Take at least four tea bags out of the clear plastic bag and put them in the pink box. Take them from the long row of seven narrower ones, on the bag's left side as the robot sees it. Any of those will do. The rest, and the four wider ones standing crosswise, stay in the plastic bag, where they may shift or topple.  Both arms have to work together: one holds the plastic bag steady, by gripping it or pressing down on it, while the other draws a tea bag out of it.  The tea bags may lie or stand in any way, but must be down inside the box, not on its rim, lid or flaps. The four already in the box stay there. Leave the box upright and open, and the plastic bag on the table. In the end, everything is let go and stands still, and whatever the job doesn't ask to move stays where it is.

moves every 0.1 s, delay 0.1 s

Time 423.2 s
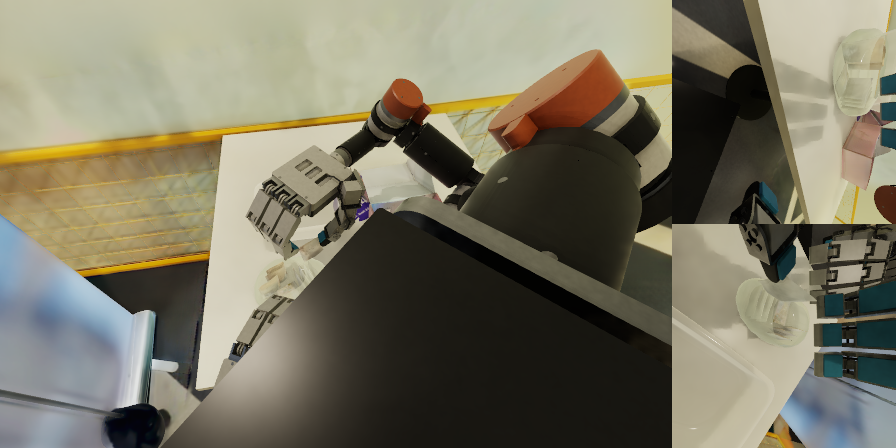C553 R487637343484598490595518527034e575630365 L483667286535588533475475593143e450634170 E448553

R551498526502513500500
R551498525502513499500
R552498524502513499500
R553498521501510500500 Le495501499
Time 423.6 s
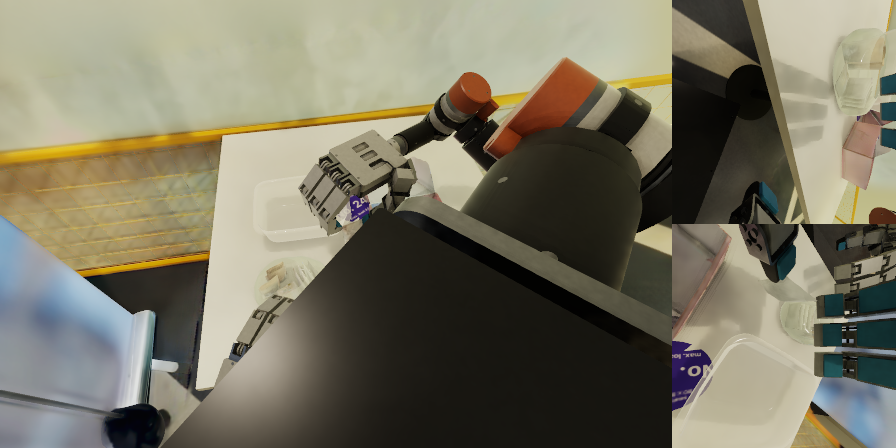C553 R509635354482598497598518508034e600627359 L483667286535588533475475593143e450634170 E448553

R553499519500507500500 Le495501499
R553500517500504499500
R554500514
R547513512
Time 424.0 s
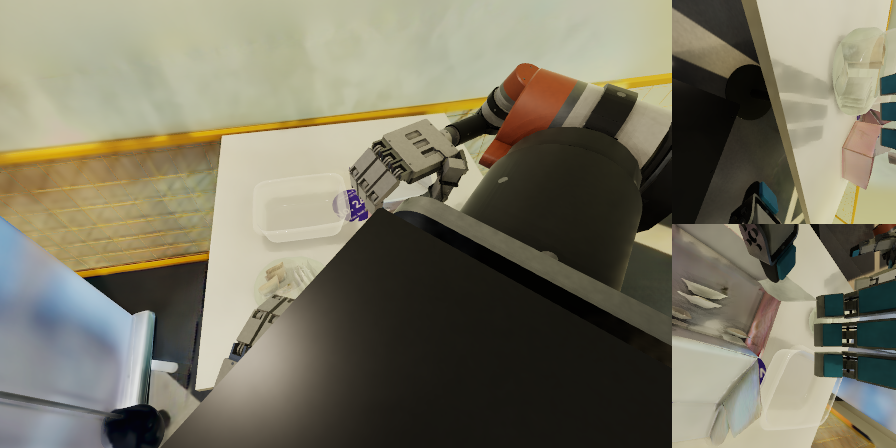C553 R529635361482598499598518500034e616621352 L483667286535588533475475593143e449634170 E448553

R540526510
R521532505
R505536502
R500530500
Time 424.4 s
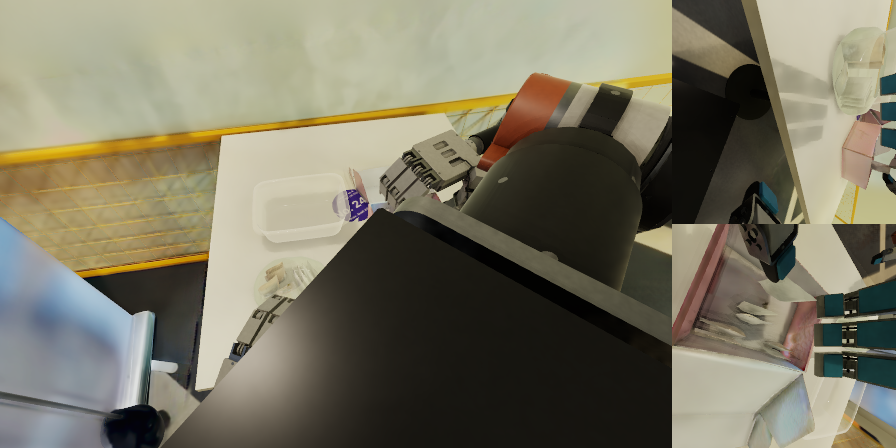C553 R546647365483598500598517499034e620620348 L483667286535588533475475593143e449634170 E448553

R499523499
R500517499
R500512500
R500506500
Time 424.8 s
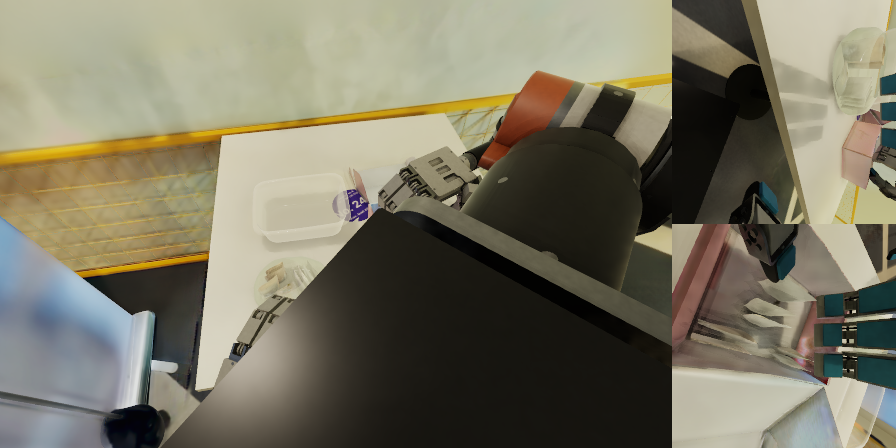C553 R546656365483598499598517499034e617623348 L483667286535588533475475593143e449634170 E448553

hold
hold
hold
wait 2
R500500500500500500518
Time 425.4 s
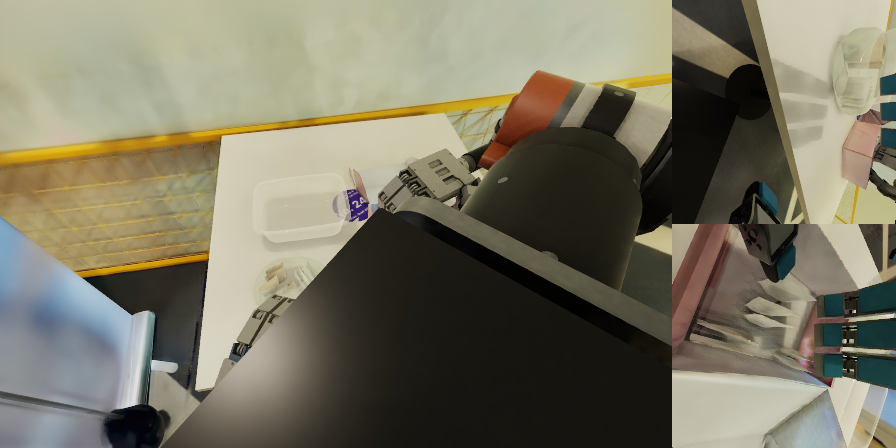C553 R546657365482598499598518499034e616623348 L483667286535588533475475593143e449634170 E448553

R500500500500500500518
R500500500500500500507
hold
hold
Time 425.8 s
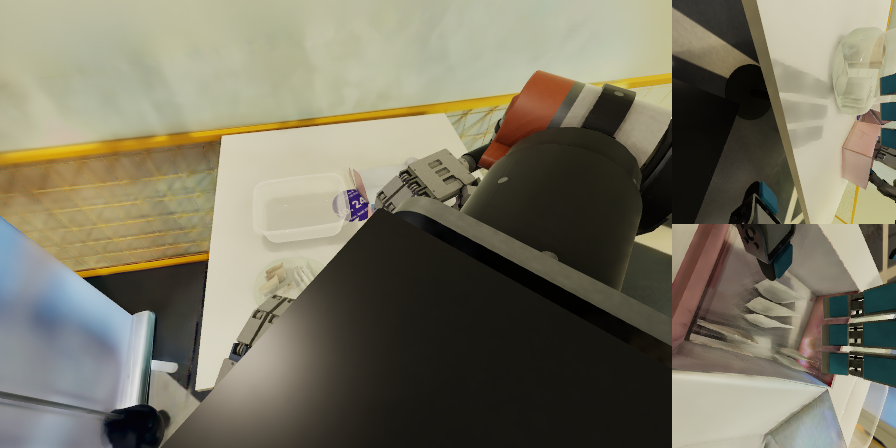C553 R546657365482598499598517499049e616623348 L483667286535588533475475593143e449634170 E448553

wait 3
R500495500
R500490500
R500482500
R500476500
R489476496500498500500
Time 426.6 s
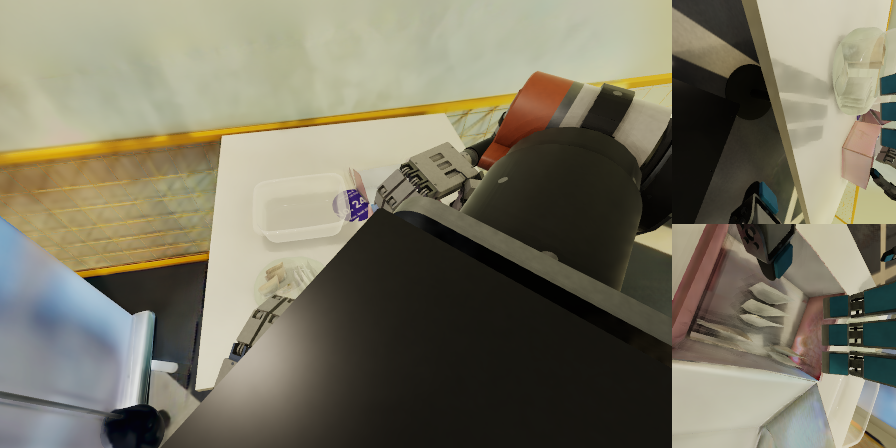C553 R546652365482598499598518499050e618622348 L483667286535588533475475593143e449634170 E448553

R478476492500496500500
R465487487500493500500
R454498482500491500500
R450499481499491501500
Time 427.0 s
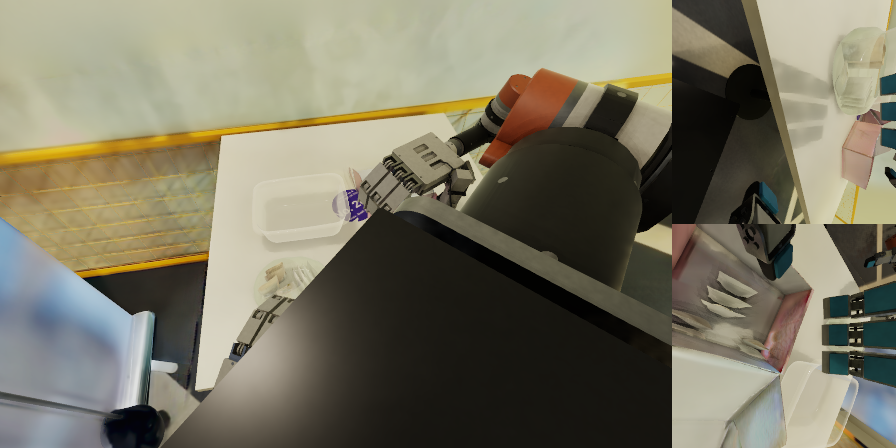C553 R534644361483599497598517507050e613623352 L483667286535588533475475593143e449634170 E448553

R450499481499491501500
R450499481499491501500
R449499481499491501500
R449499480499491500500
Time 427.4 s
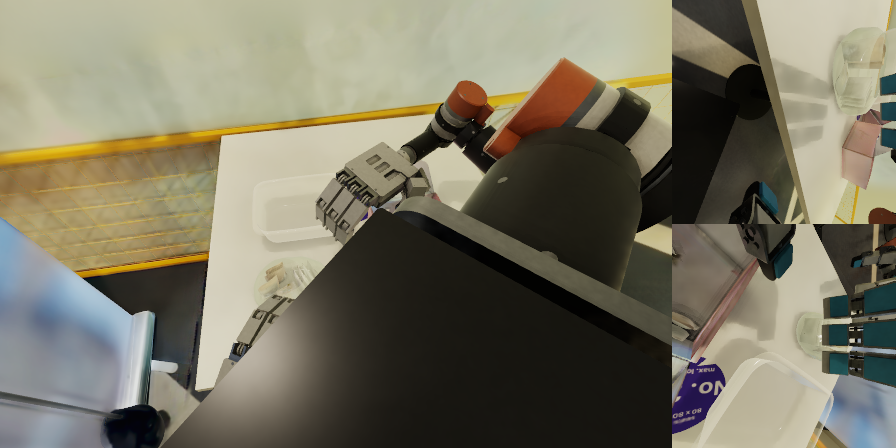C553 R512644352484598492596518520050e596629359 L483667286535588533475475593143e449634170 E448553

R450499480499490500500
R450500480500490501500
R449501481499491501500
R450504480499492500500
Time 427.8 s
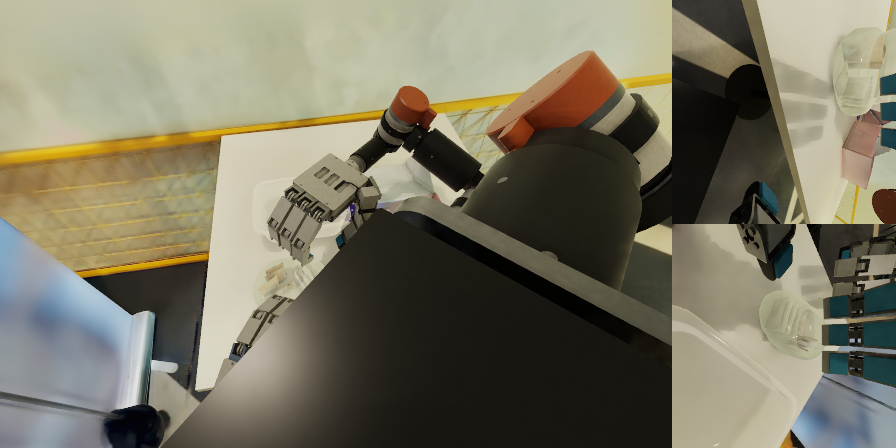C553 R489645343485598489593518533050e573631363 L483667286535588533475475593143e449634170 E448553

R451506481500493500500
R457509483499495500500 L502502503500499500500
R462509485499496501500 L504505506500498500500
R470508487500497500500 L503508504
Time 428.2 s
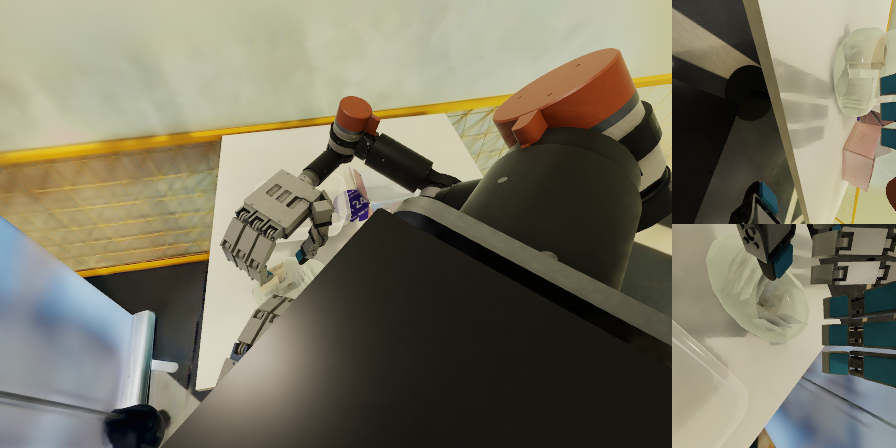C553 R469648335486598486589519541050e552629363 L483668286534588533474475593143e449634171 E448553

R476507490500498499500 L501509501
R483505493 L500508498
R489502495499498500500 L500507496
R494501498 L500507495
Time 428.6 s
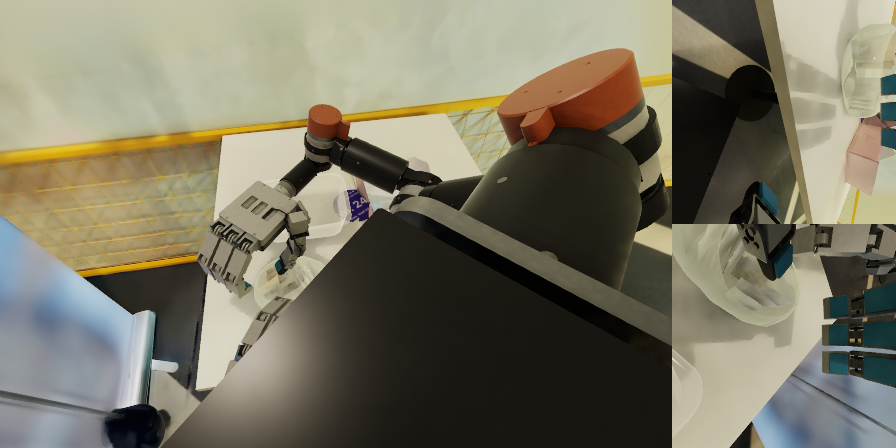C553 R460651331486598486588519544050e542626362 L484671286534588534473475593144e449633174 E448553

L499507495
L499507495
L500507495
L500504497
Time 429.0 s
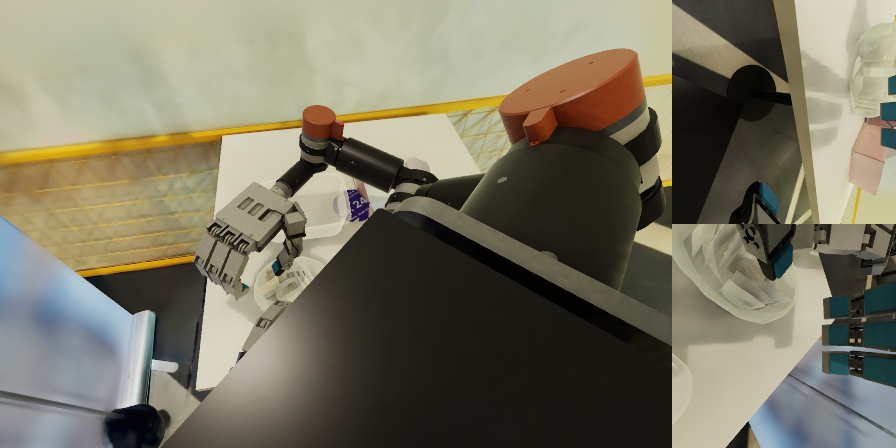C553 R459651331487598485587519545050e539625362 L484674285534588534473474593145e449633174 E448553

hold
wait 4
R498504498
R496507496
R494508495
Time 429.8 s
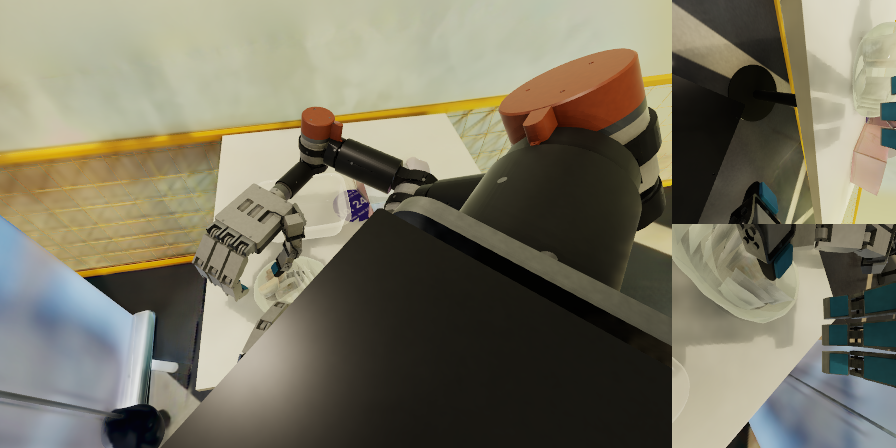C553 R459652331486598485587519545050e539625362 L484675284534588534473474593145e449633174 E448553

R493510495
R497508497
R500505499
R500503500
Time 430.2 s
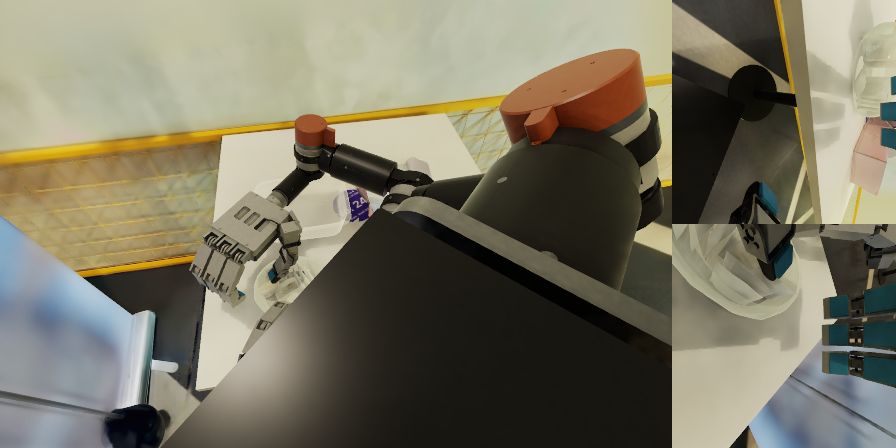C553 R456656329486598485587519545050e537624361 L484675284534588534473474593145e449633174 E448553

hold
R500500499
R501500497
R502500495
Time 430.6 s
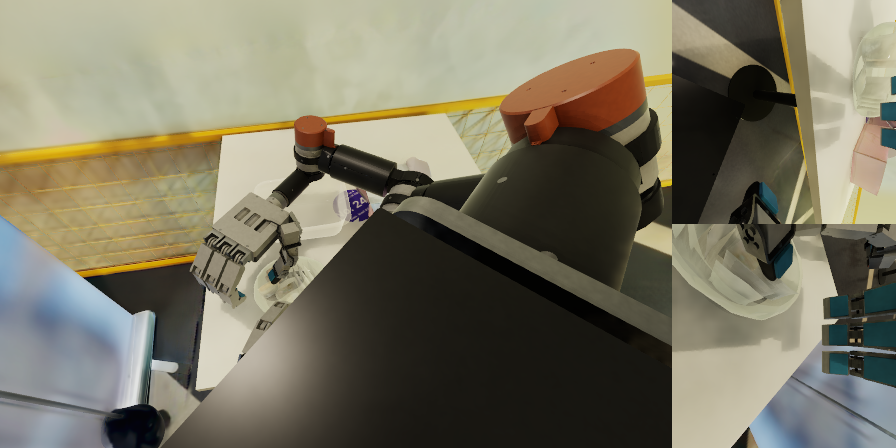C553 R456657329486598485587519545050e537625360 L484675284534588534473474593145e449633174 E448553

R502500495
R501501497
R499501498
hold
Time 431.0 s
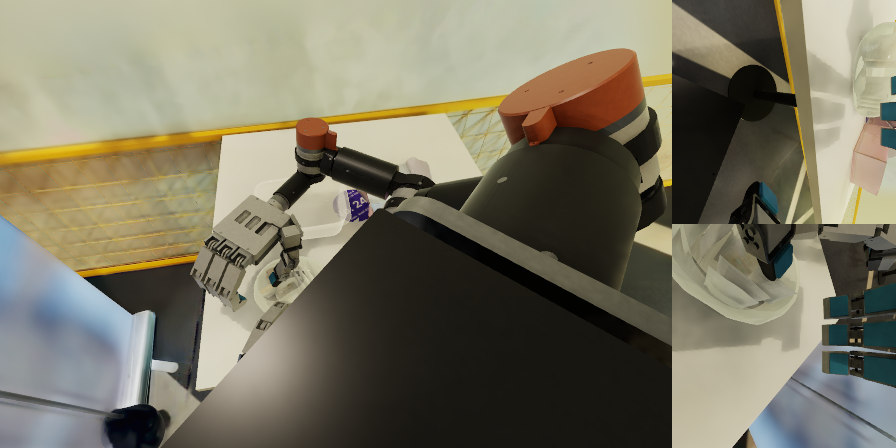C553 R457657327487598485587519545050e538626360 L484675284534588534473474593145e449633174 E448553

hold
R500497500
R500495500
R500497500
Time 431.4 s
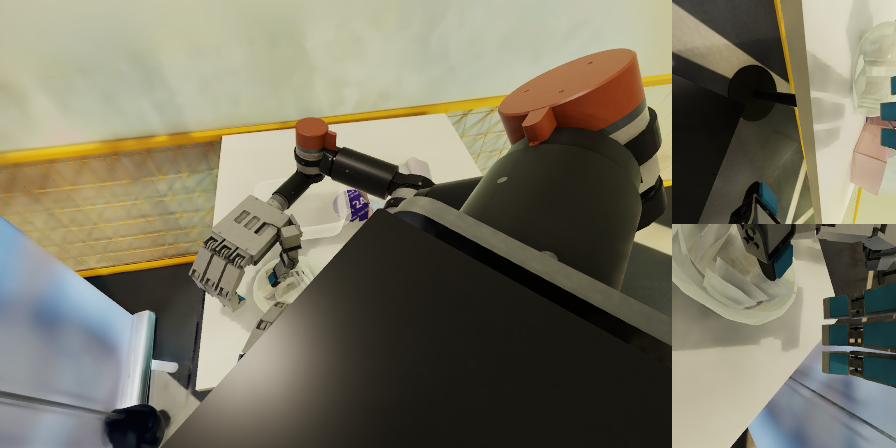C553 R457656327487598485587519545050e538626359 L484675284534588534473474593145e449633174 E448553

hold
hold
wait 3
R503500503498501499500
R507500506495501497500
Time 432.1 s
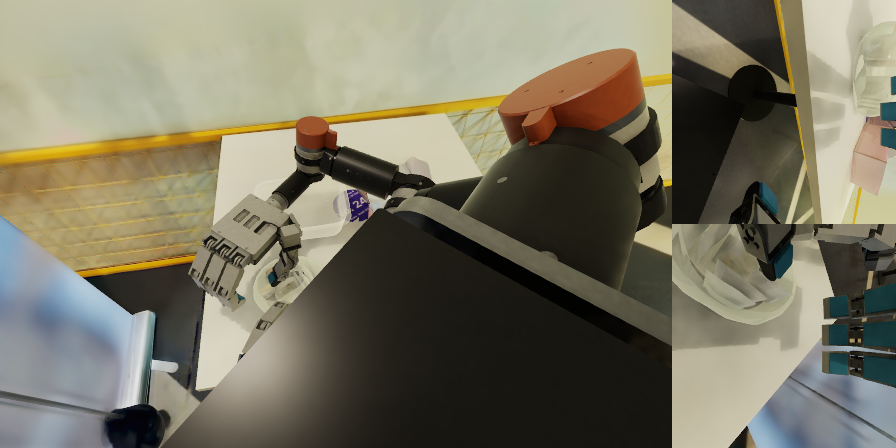C553 R457656327487598484588519544050e538626360 L484675284534588534473475593145e449633174 E448553

R508501509493502496500
R508503511493502495500
R505507506496501497500
R500510501
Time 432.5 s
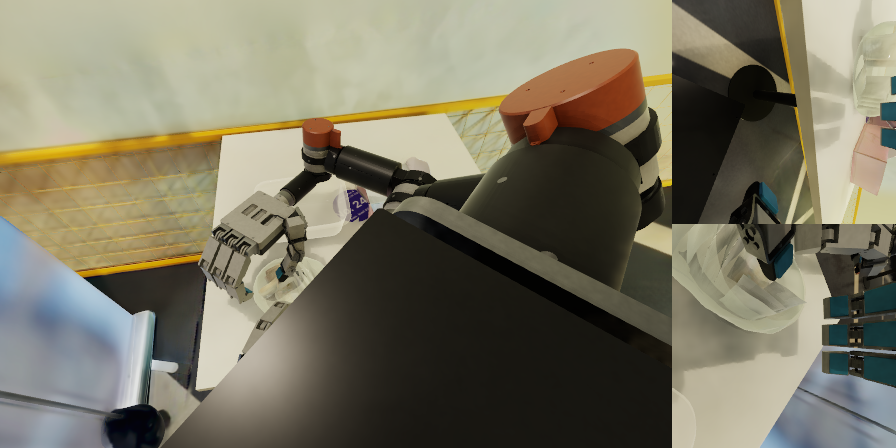C553 R460657330492597476590517541050e538625362 L484675284534588534473475593145e449633174 E448553

R499508499
R499504499
hold
hold
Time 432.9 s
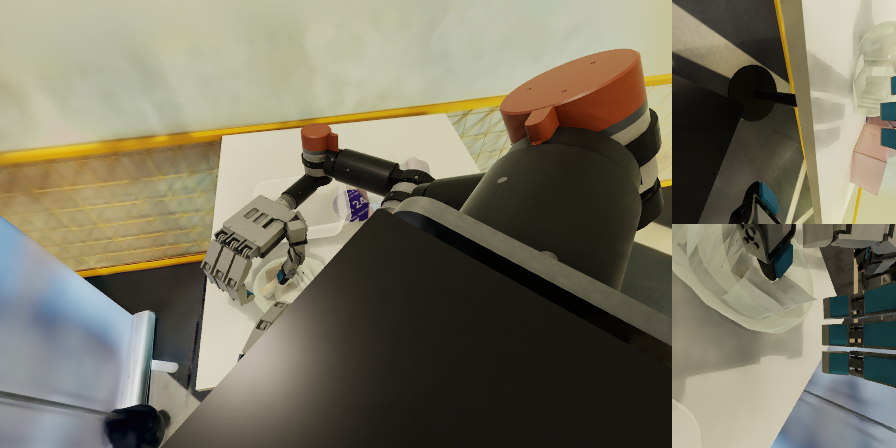C553 R460660330492597475590517540050e537624362 L484675284534588534473475593145e449633174 E448553

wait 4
R500500500500500500492
R500501500500500500492
R500501500500500500490
R500500499500500500492
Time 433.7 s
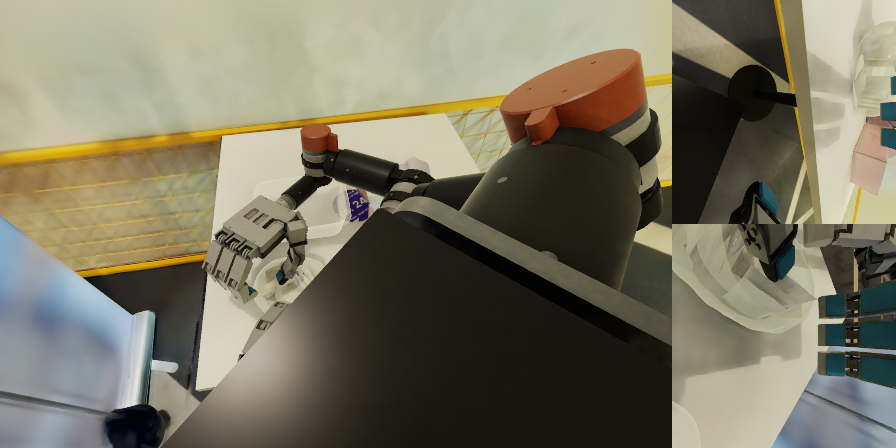C553 R460660330492597475590517540037e537624362 L484675284534588534473475593145e449633174 E448553

hold
hold
R501497501
R502494502
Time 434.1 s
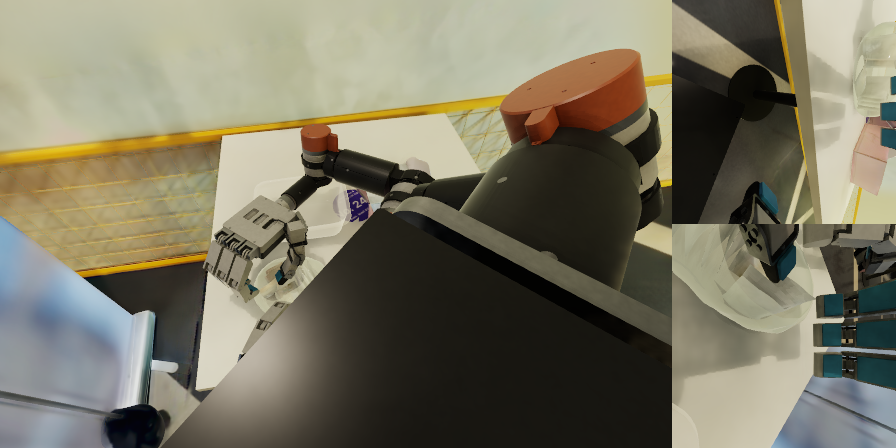C553 R460660330492597475590517540033e538625362 L484675284534588534473475593145e449633174 E448553

R504493504
R505493505
R503488503
R501483501
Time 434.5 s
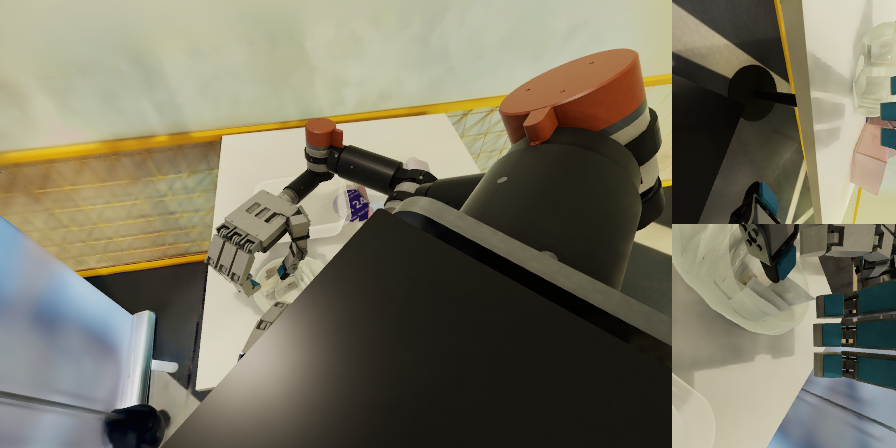C553 R462657332492597475590517540033e539625362 L484675284534588534473475593145e449633174 E448553

R500477500
R500472500
R500474500
R500477500
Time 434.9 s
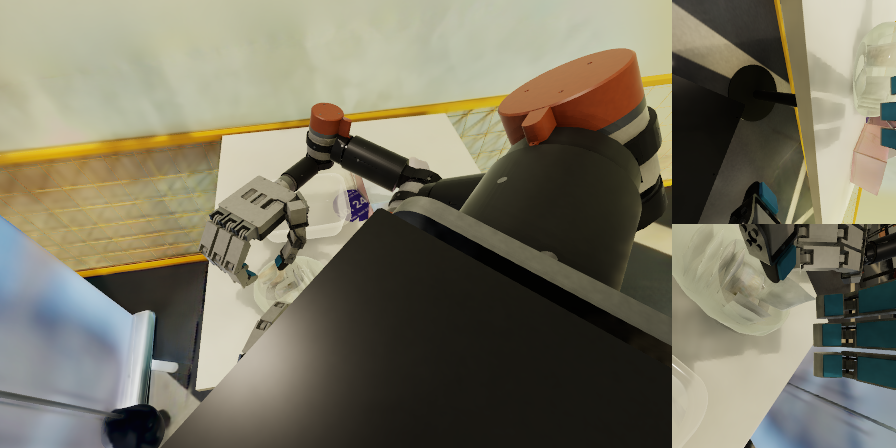C553 R462647332493597475590517540033e542626363 L484675284534588534473475593145e449633174 E448553

R500483500
R500489501
R500495500
hold
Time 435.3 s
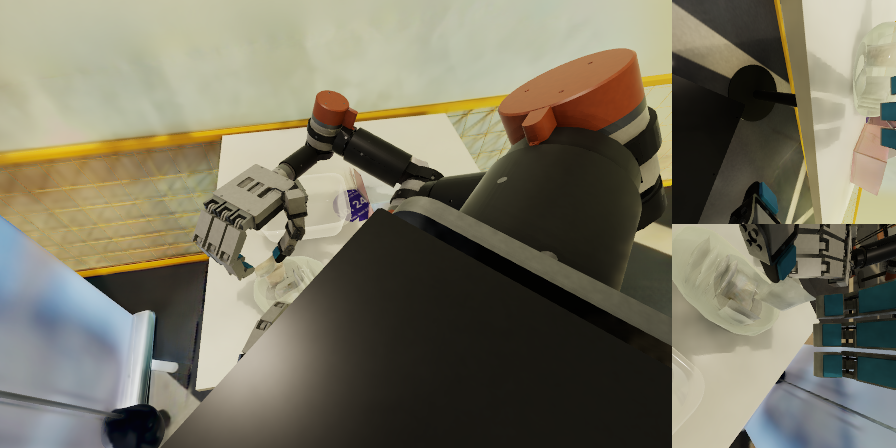C553 R462639332492597475590517540033e543625364 L484675284534588534473475593145e449633174 E448553

hold
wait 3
R505499502500501500500 L500496500
R510499504501502500500 L500491501
R518499507501504500500 L501488500
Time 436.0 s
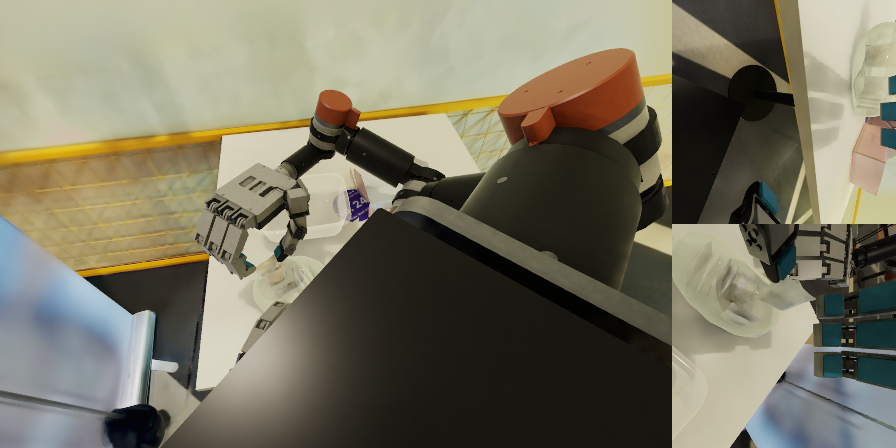C553 R463639332492597476590517539033e545626364 L484674284534588534473475593144e449633172 E448553

R524499509501506500500 L501487500
R532499512502507500500 L499485494
R539498515502508500500 L497483489
R546498517502510500500 L496483486
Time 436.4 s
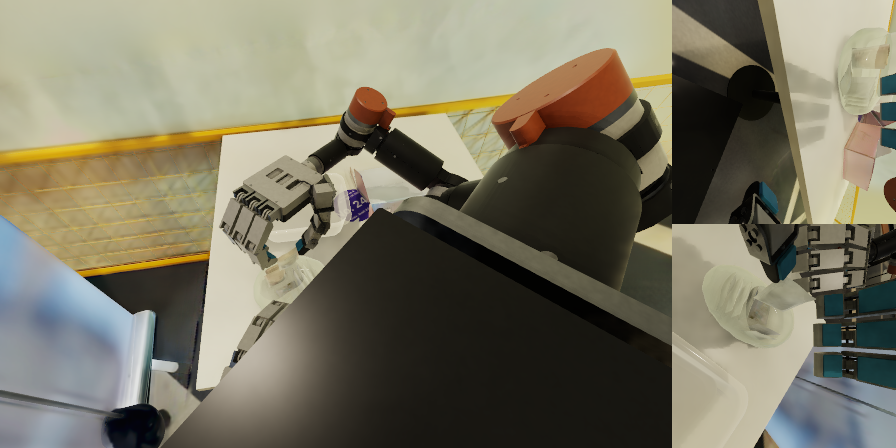C553 R475638337490597479594517531033e561630364 L483667283534588534473475593143e450635166 E448553

R551498518502511500500 L496483485
R552498520502512499500 L497487488
R553498519502512499500 L498491492
R553498519502512500500 L500496496
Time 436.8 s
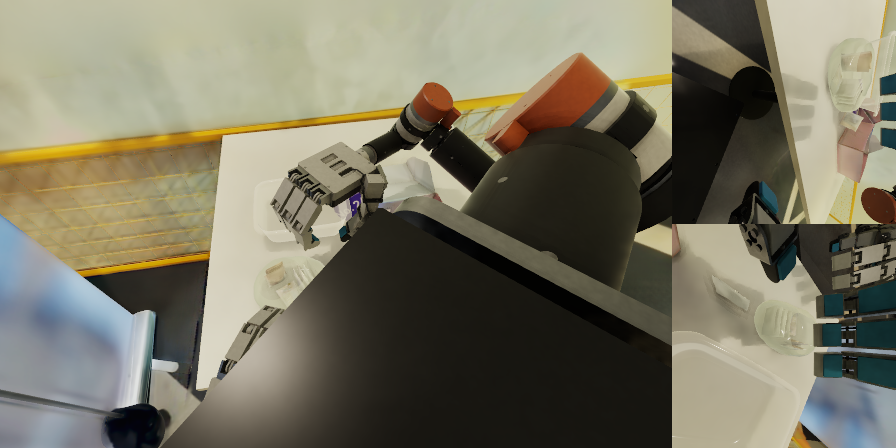C553 R497636345486598484598516515033e587631360 L482661277534588534473475593143e450637157 E448553

R553498519502512499500
R553499518502511499500
R553499517502510499500
R554499516501505499500
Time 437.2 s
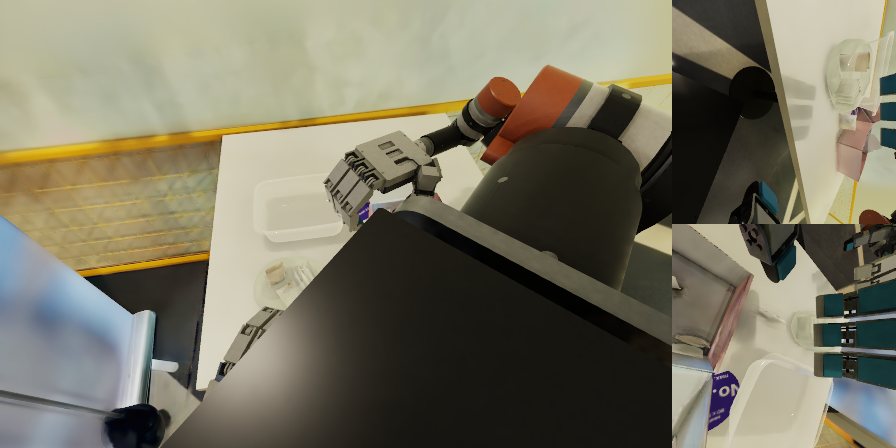C553 R520635354484598490599516498033e610625351 L482660277534588534473475593143e450637156 E448553

R554500515
R550503514
R549506512
R531520508
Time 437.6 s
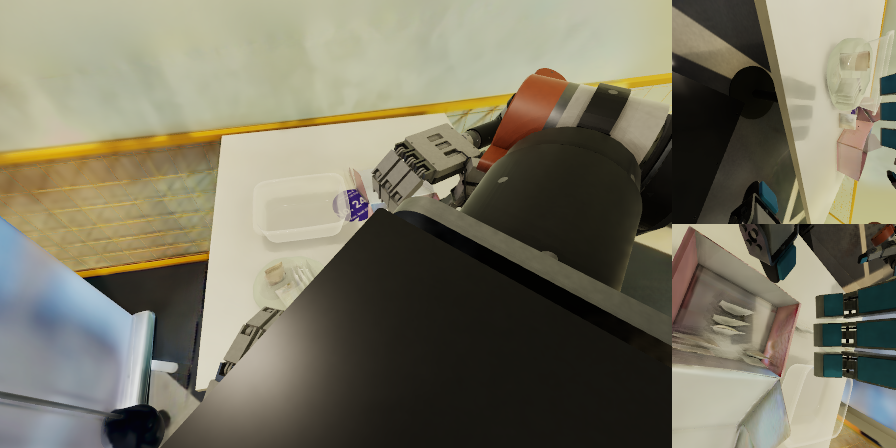C553 R541636359484598491599515496033e621619347 L482660277534588534473475593143e450637156 E448553

R512532504
R503528501
R500523500
R500517499
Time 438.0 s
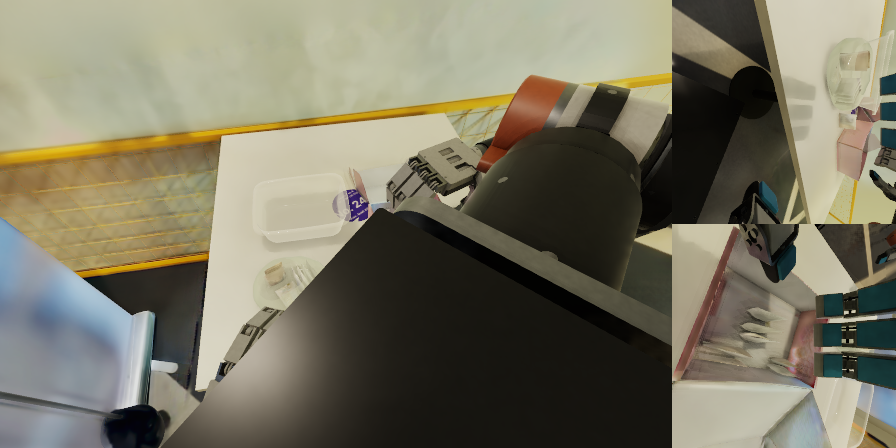C553 R550648362485598491599515496033e621620345 L482660277534588534473475593143e450637156 E448553

R500512500
R499506500
hold
hold
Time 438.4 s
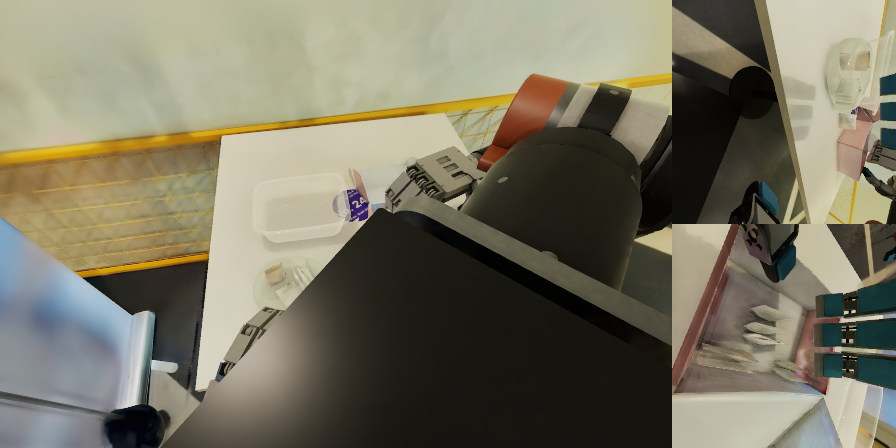C553 R550652362485598491599515496033e619622345 L482660277534588534473475593143e450637156 E448553

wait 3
R500494500500500500495 L497499496
R500490500500500500495 L495499493
R499483500 L492499487
R498476500 L489498482
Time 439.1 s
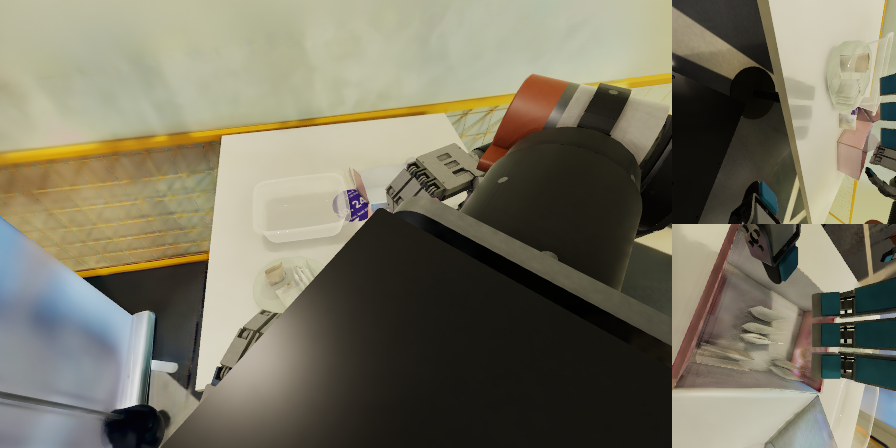C553 R549650361484598490599515496027e620621345 L481660275534588534473475593143e450637154 E448553

R499476500 L487497477
R499476500 L485497474
R499481500 L486498476
R499488500 L488498480
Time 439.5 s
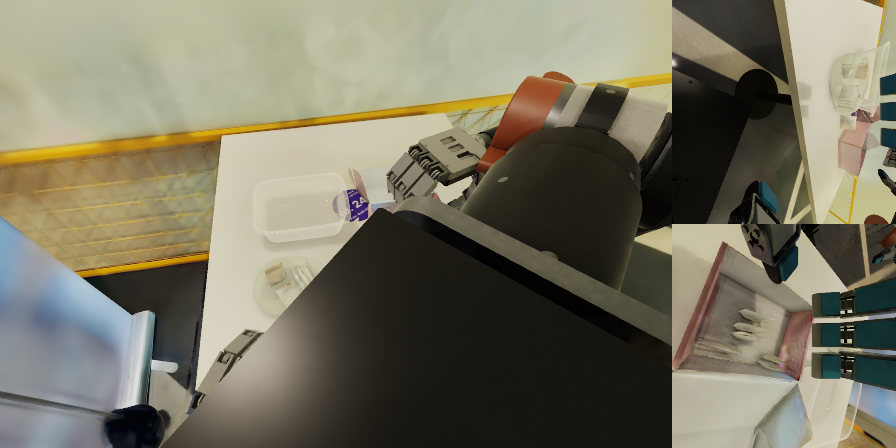C553 R548638361484598490599515496027e623618346 L474658264534588534473475593143e446638143 E448553

R500494500 L491499486
L494499490
L497499495e504499495
Le505499499
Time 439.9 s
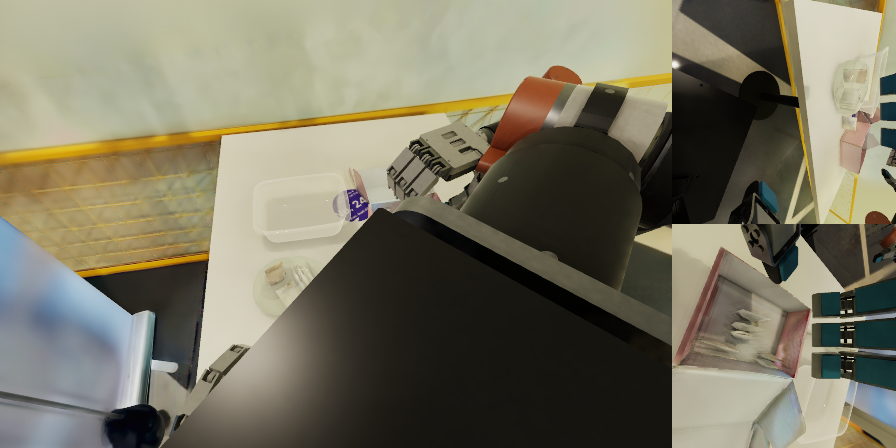C553 R548636361484598491599515496027e624617346 L471658259534588534473475593143e443638137 E448553

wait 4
B495500500
B490500500
B485500500
B481500500
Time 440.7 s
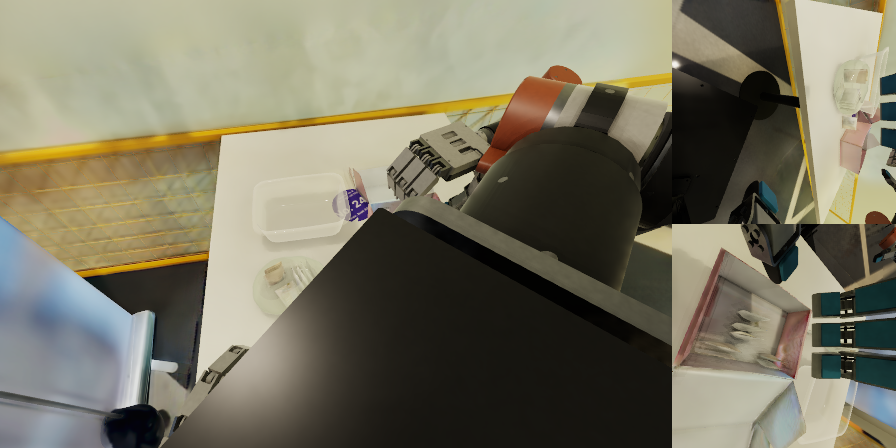C553 R549636361485598491599515496027e624617346 L471658258534588534473475593143e445638137 E448553

B479500500
B479500500
B479500500
B479500500
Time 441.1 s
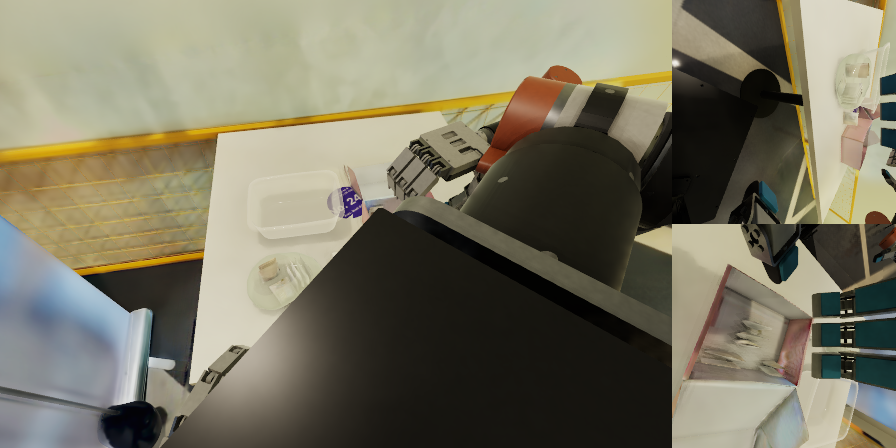C553 R549632361484598491599515496027e625613345 L472654258534588533473475593143e445635137 E448553

B479500500
B479500500
B479500500
B479500500
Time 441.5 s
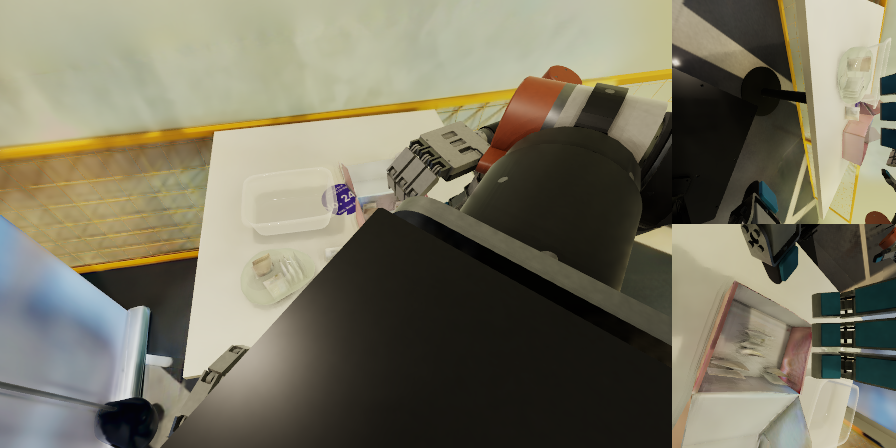C553 R548633357484598491599515495027e623614342 L470655255534588533474475593143e443636134 E448553

B478500500
B478500500
B478500500
B479500500
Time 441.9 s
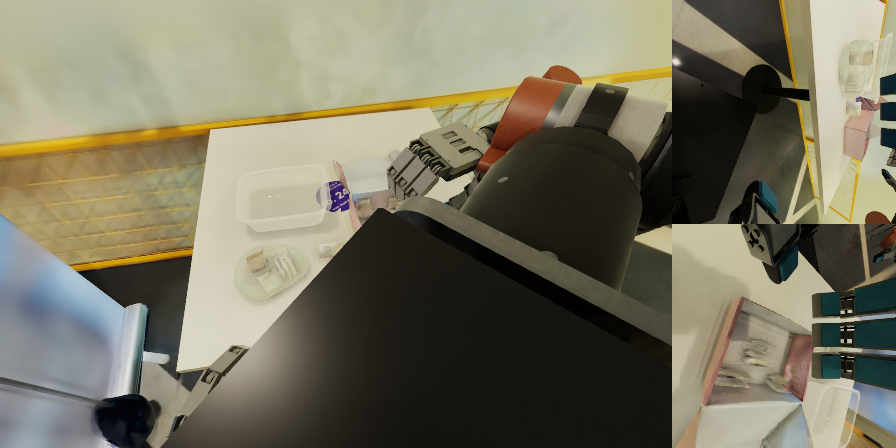C553 R550637356484598491599515495027e625618340 L472659253534588533474475593143e445639132 E448553

B479500500
B479500500
B479500500
B479500500
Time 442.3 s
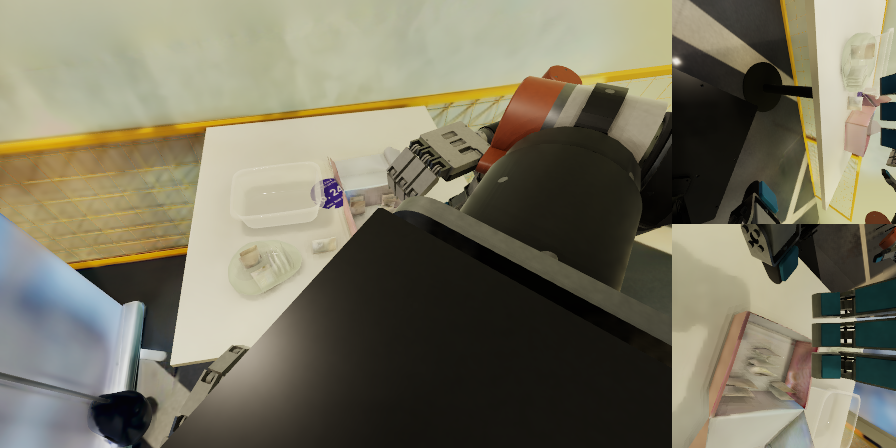C552 R547632360484598491599515495027e622613344 L469654258535588533474475593143e441634137 E448553

B479500500
B479500500
B479500500
B478500500
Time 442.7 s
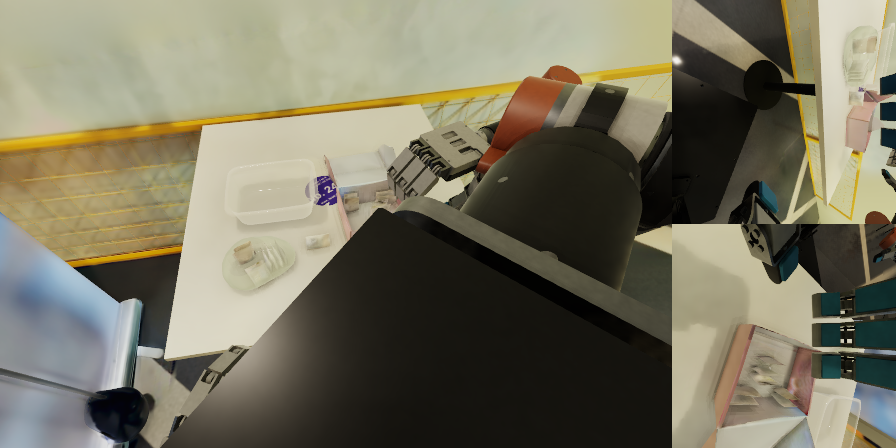C554 R551633357484598491599515495027e626614341 L473655255534588533474475593143e445636134 E448553

B478500500
B478500500
B479500500
B479500500
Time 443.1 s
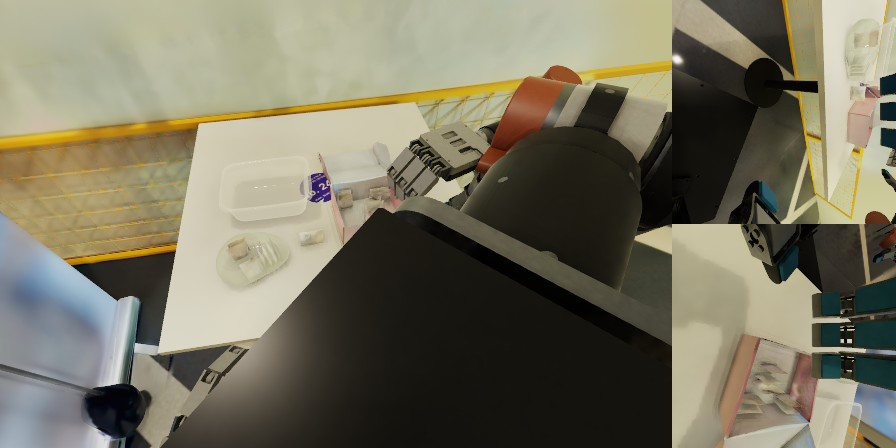C553 R548633359484598491599515495027e623614343 L470654257535588533474475593143e442635136 E448553

B479500500
B479500500
B479500500
B479500500
